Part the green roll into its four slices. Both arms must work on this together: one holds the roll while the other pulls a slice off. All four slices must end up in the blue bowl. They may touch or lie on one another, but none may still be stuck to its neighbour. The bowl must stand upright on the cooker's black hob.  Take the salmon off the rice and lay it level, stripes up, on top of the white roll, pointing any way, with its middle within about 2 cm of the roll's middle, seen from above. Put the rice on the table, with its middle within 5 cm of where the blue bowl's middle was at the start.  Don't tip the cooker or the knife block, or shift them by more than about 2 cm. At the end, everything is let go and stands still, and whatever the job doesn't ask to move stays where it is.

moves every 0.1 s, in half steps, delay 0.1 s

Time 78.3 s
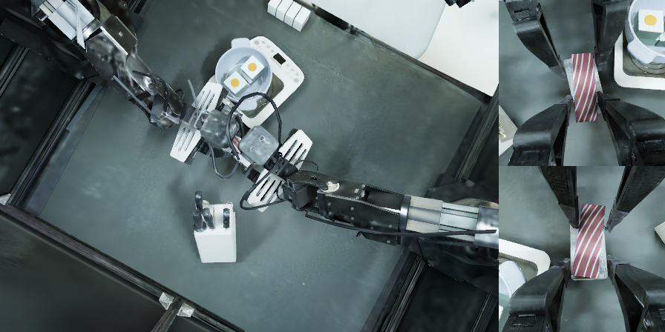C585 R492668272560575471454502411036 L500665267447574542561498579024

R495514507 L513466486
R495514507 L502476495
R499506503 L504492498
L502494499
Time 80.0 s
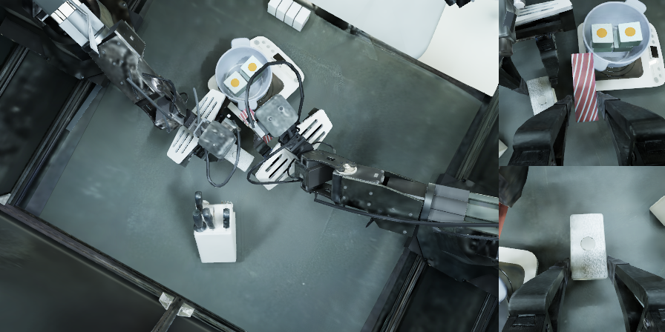C585 R489676270552579467441504419036 L506657280456574551573497568024

R508508494498504501490 L510496567501520497490
R518508491499508498490 L512494578500522496490
R527504486498510496490 L516494591500526496490
R525498487495504496490 L517498575501522497490
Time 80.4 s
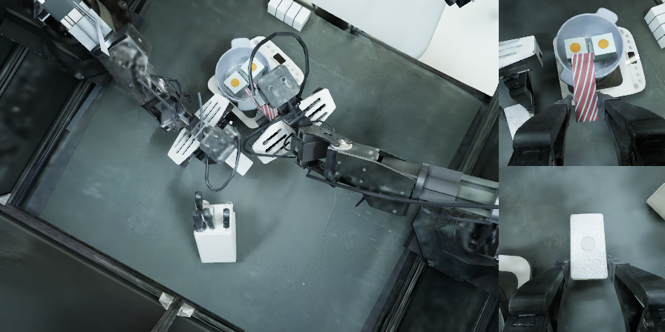C585 R489679269549579464436505423036 L508656291464574556581495559024

R539492488495502496490 L512498573501522497490
R551490489498504492490 L509496581500522496490
R561488491498502492490 L511494589500526496490
R571486489498500492490 L513496597501528497490
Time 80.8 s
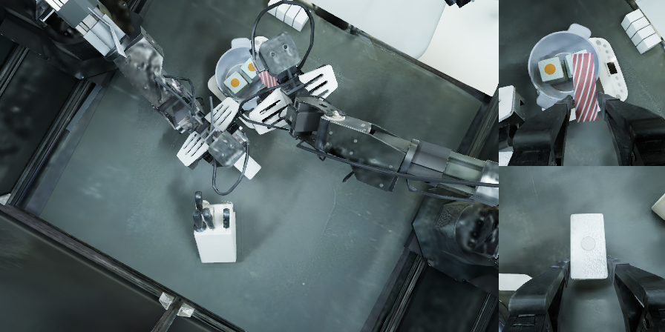C585 R495680268550578463432508427036 L510655302473575560587492549024

R582486488498498492490 L511498598501530497490
R564486493496496493490 L506498571500522500490
R565482490497498495490 L502498569498522501490
R576482485499498494490 L496500574499524503490
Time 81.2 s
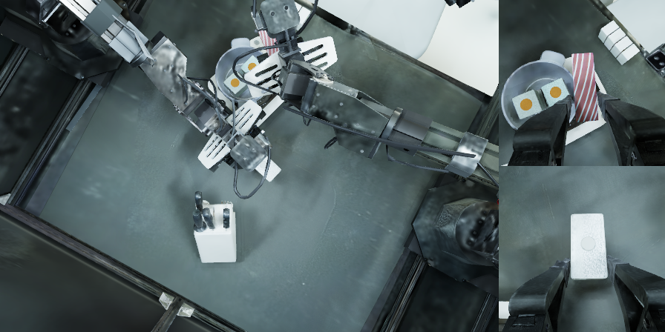C585 R505679266552577463432511428036 L511654315483576563593490537023

R584480478496498493490 L497504583497526504490
R583480474494498494490 L497506583498526505490
R576478464493500495490 L496508579498526505490
R569478455491502496490 L496512574498524505490
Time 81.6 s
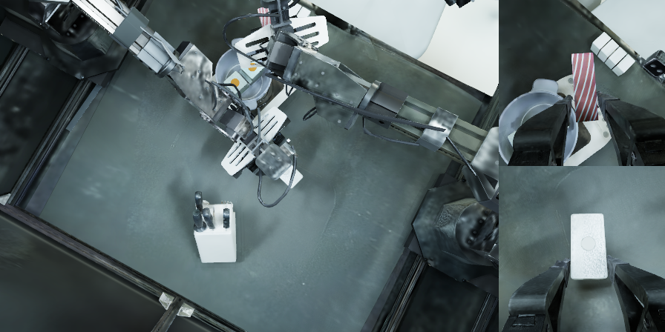C585 R517679263553576462431513429036 L509656326490577563597492525023

R559476441487504498490 L497514572498524505490
R553478433486504499490 L498516569497524506490
R541478424484506499490 L502520564497522506490
R529480414484508499490 L505520565498522505490
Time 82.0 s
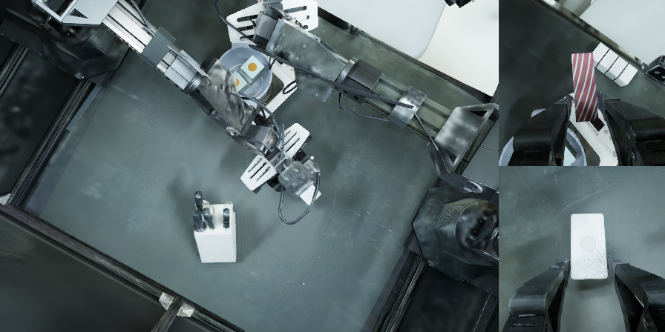C585 R526679253552574457428510432036 L508659336497578562599494513023

R517478434486506499490 L507512548500516504490
R506480426486508499490 L510512549500516504490
R503482424486510499490 L509514547500516504490
R502482436486508499490 L512514544499516503490
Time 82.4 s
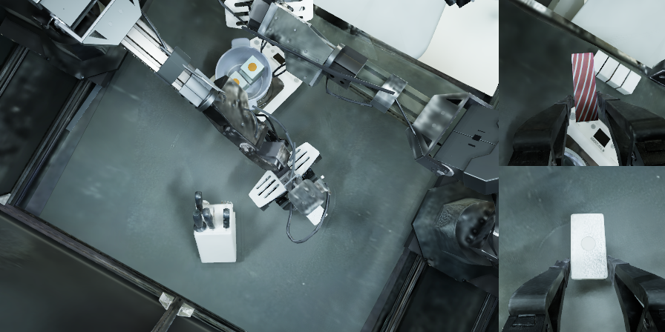C585 R529680243548572450425506435036 L507663343501579561600495505023

R499484442488506499490 L514510544500516504490
R500486448488506499490 L513508545502516504490
R499484451488506499490 L513508545502514504490
R500482462490504498490 L512504535502510504490
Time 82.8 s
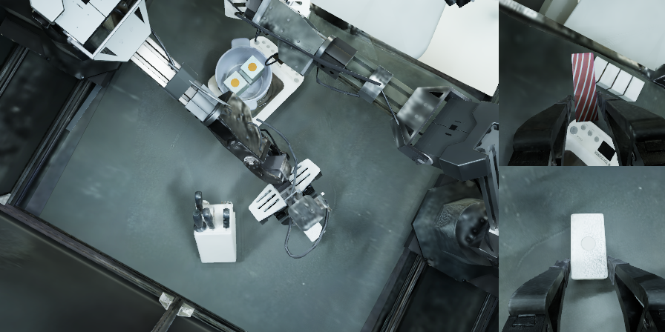C585 R528682235545571445422502438036 L508667348504580560600495499023

R501482472492502498490 L512502532503510505490
R503482480494502497490 L510504527503510505490
R505484484494500497490 L510504527503508505490
R505484484494500497490 L510502527503508505490
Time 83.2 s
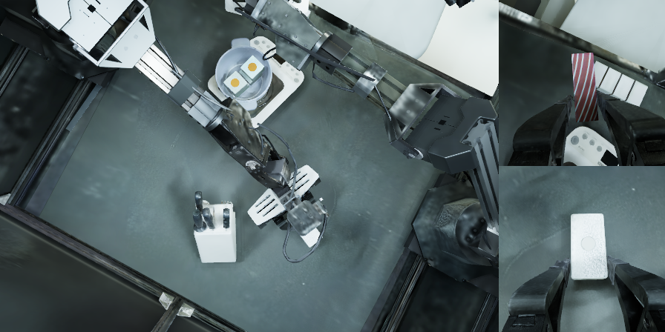C585 R527684233543570443421500439036 L508670350506580559600496495023

R505482484494500497490 L510502528503508505490
R505484484495500496490 L509504529503508505490
R505480484495500496490 L509502525502508504490
R503478485495502496490 L509498522502508504490
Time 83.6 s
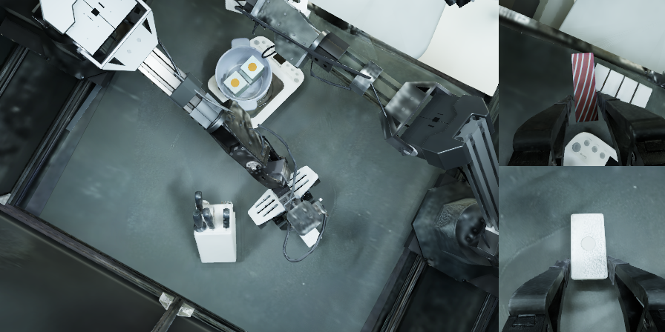C585 R527686232543570443421500439036 L508672352506581559600497493024

R505472484495502496490 L509492518502506504490
R506474486495500496490 L509490518504504503490
R504472486494500497490 L509490518504504503490
R504472486494500497490 L509490518504504503490
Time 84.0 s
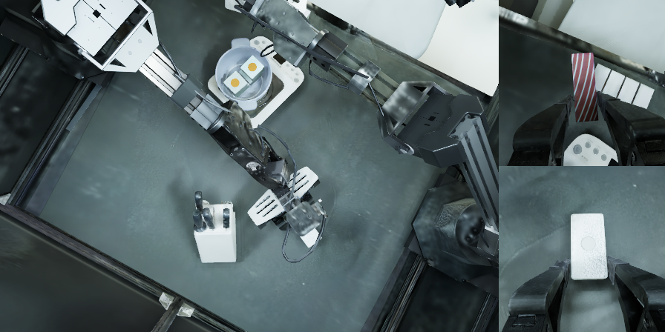C585 R527686232543570443420500440036 L508672353507581559600497492024

R503476489 L510492515
R504476491 L506494511
R503480494 L503496505
R504484498 L498498501
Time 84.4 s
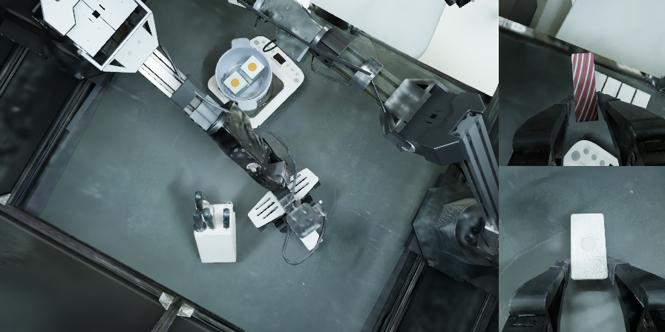C585 R527685231544569442420500440036 L510671355507580560600499491024

R502486499
R502490499
hold
hold
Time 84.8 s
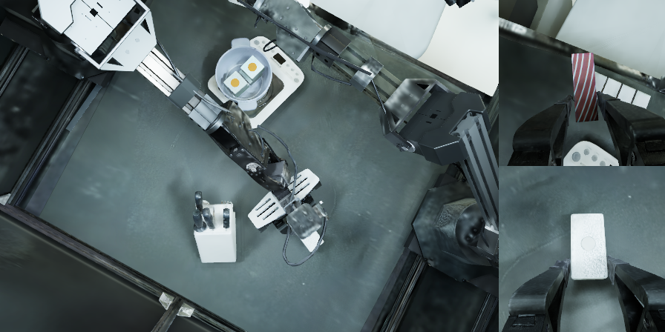C585 R527683230544568441420500440036 L510671355507580560600499491024

hold
L524502490
L549506481
L561504479
L566500483
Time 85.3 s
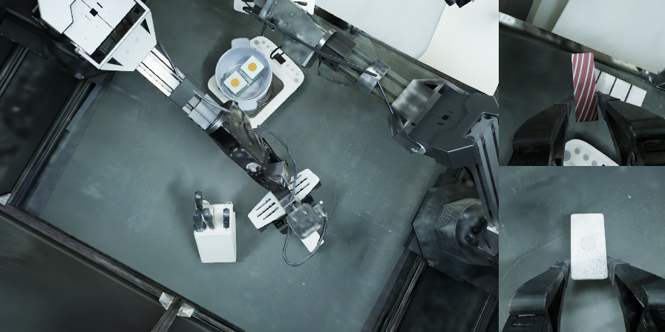C585 R528683230544568441420500440036 L514675353507580559600498491024

R500516500502498504490 L551514489
R500532500505498504490 L532520492
R498542501 L517524493
R494552501505500504490 L508524494
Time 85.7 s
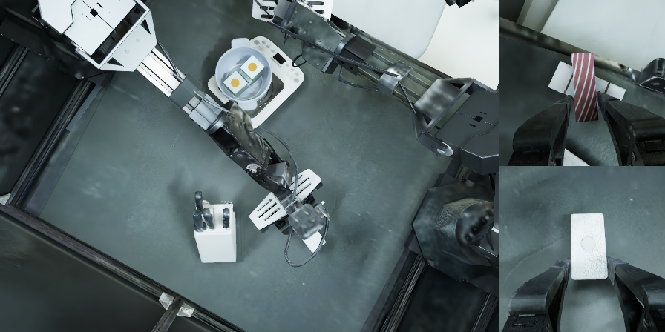C585 R528683230545568442421500439036 L521680351507580559600498491024

R496548502 L505514497
R496542500 L505514497
R495534503 L504510495
R494530501 L506510494
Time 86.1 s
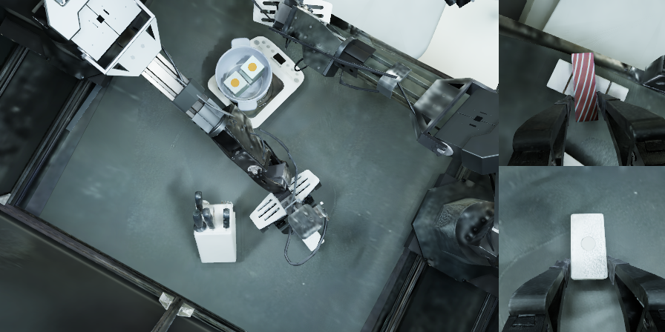C585 R528687230545568442421500439036 L521681351506579560600500491024

R495526503 L506510494
R495526503 L506510494
R495526503 L508510494
R495528503 L506510494
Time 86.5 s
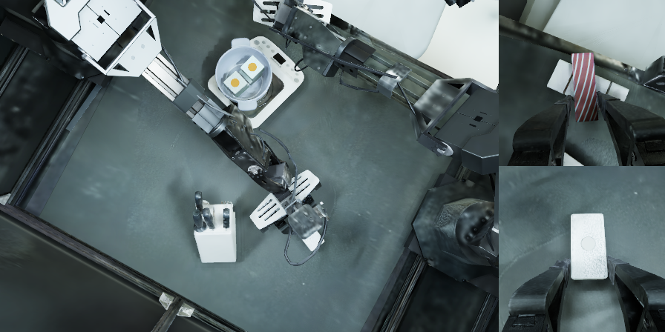C585 R528687230545568442421500439036 L521682351506579560600500491024

R496520502 L505506497
R496514502 L504504498
R498506501501500502519 L504504498500500500516
R499502498500500500519 L504504498500502500516
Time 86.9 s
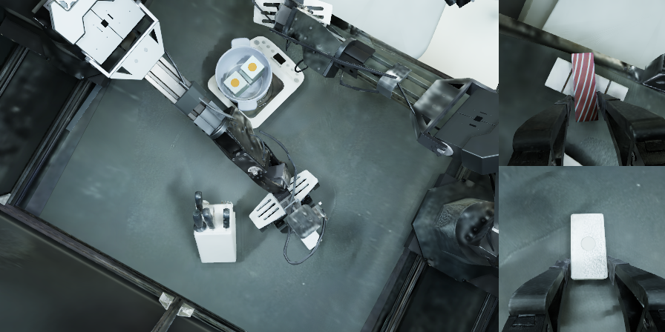C585 R528690230544570443421500439037 L522682351506580560600499491024

R497502499500500500515 L504502498498502501513
hold
hold
hold
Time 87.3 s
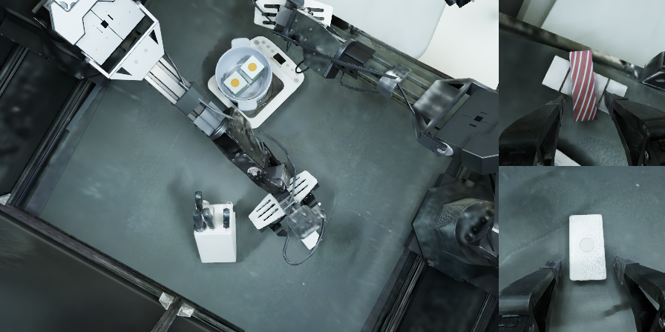C585 R528690230544570443421500439053 L522683351506580560600499491038

hold
R492474511 L499470494
R486446521 L498440483
R477404530 L494402472
R478376539 L488374464
R486410530 L484408470
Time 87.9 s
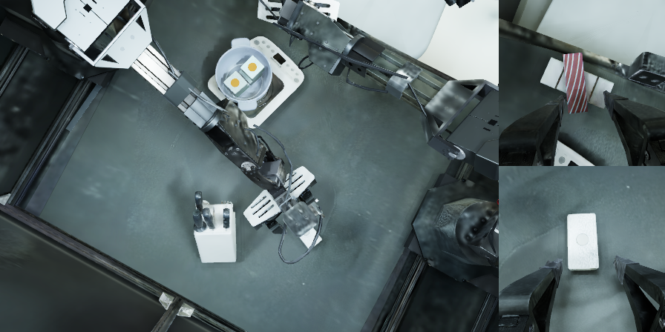C585 R524681233543570443420499439053 L524674348509581558599498488038

R496454522 L478446480504494503500
R502486517 L479472491504494503500
R506490515 L482476496505494502500
R507488514 L482478496505496502500
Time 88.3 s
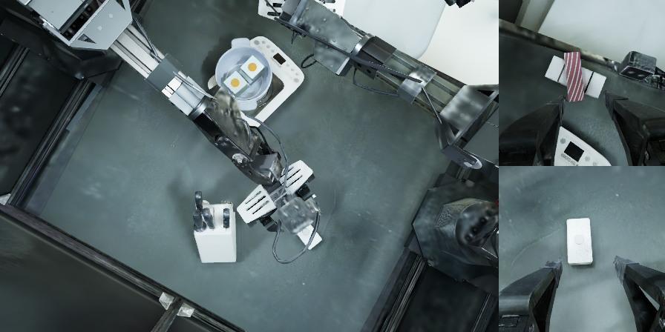C585 R522674234543570443420500440053 L524668346508581558599498488038

R507488514 L484478495504496503500
R507490512 L485482497
R503494505 L487488498
L495492498
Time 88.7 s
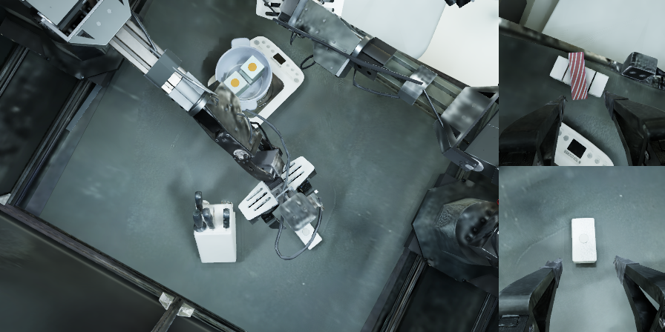C585 R523673236544570443421500439053 L522666345507580559599499490038

L498496501
hold
hold
hold
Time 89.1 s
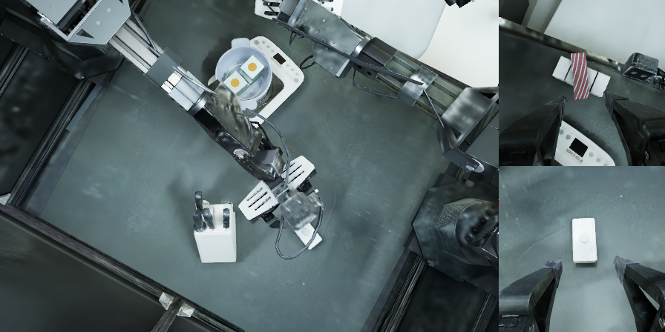C585 R523673236544570443421500439053 L522665345506580559599499490038

hold
hold
hold
hold
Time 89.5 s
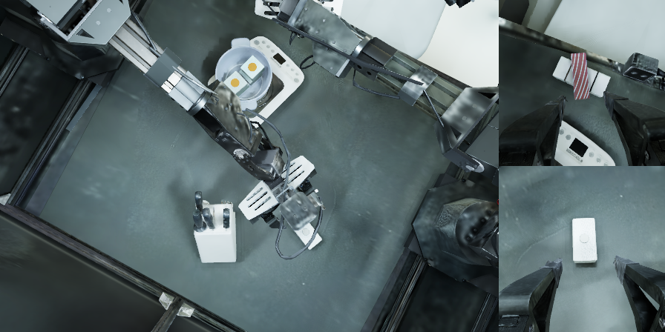C585 R523673236544570443421500439053 L522665345506580559599499490038

hold
hold
hold
hold
